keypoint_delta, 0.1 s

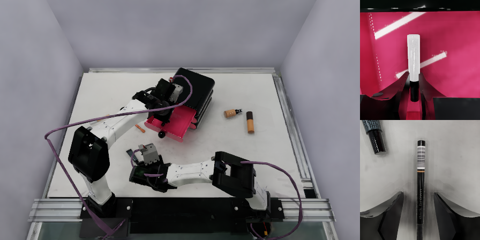R -119 940 298, -26 74 62, 93 2 37, 40. L -62 816 499, 23 86 45, 89 1 -46, 14. Camera 965, 0 86 51, 100 0 0

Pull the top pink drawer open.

R502526501511506500503501496 L501498500488500507512500494
